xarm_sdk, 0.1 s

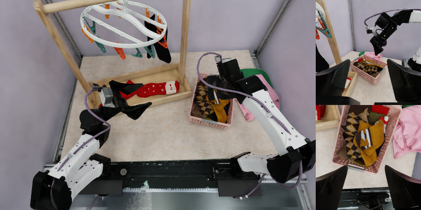R 290 -232 230, 60 -5 -80, 5 -99 10, 85. L 219 97 354, 37 -84 39, -92 -39 2, 86. Camera -158 16 955, 48 4 -88, 0 -100 -4
right.set_servo_cartesian([290.2, -231.8, 230.2, 172.6, -36.2, 7.3])
right.set_gripper_position(833)
left.set_servo_cartesian([219.4, 97.2, 353.8, 3.1, -66.7, 110.2])
left.set_gripper_position(842)

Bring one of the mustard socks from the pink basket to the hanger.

right.set_servo_cartesian([303.9, -235.7, 218.7, 164.5, -32.5, 26.6])
right.set_gripper_position(837)
left.set_gripper_position(848)
